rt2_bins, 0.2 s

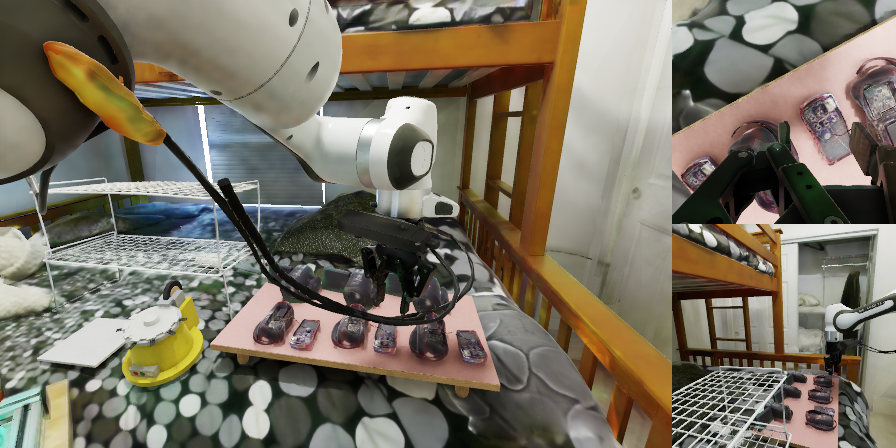R 617 -101 191, -5 3 -100, -20 98 4, 48. Camera 217 -471 509, 57 77 -30, 80 -60 -2

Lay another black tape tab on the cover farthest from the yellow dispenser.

0 95 157 129 130 126 113 156
